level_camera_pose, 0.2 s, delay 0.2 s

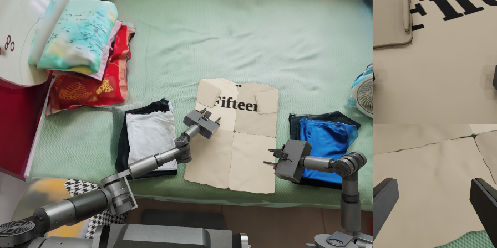R 338 1046 346, -52 77 38, 45 -13 88, 50. L 120 1178 610, 49 53 69, 81 0 -59, 80. Camera 1194, 0 90 43, 100 1 0
R585761336448577538545487588050 L530795403549553569581500441080

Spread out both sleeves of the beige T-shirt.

R595761366461573556571484569050
